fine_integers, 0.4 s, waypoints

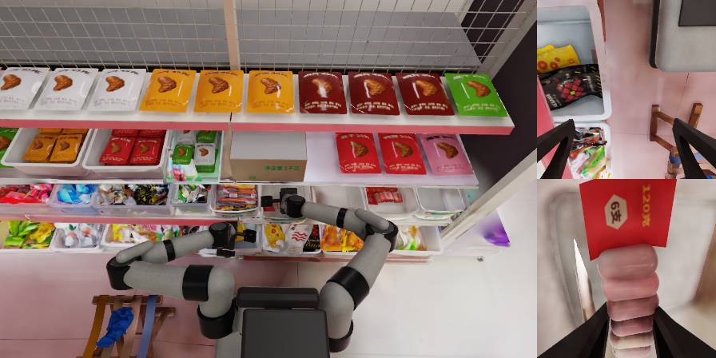R 472 -44 320, 37 7 -93, 93 6 37, 37. L 297 180 294, -2 -1 -100, -100 0 2, 90. Camera -156 21 1486, 54 1 -84, 3 -100 1
47217,-4411,31957,19648,21062,4458,3717,29744,18000,29412,22061,-22051,-159,8959

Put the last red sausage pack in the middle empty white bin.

44166,-7104,38444,18014,19838,6008,3015,29745,18001,29411,22061,-22051,-160,8940
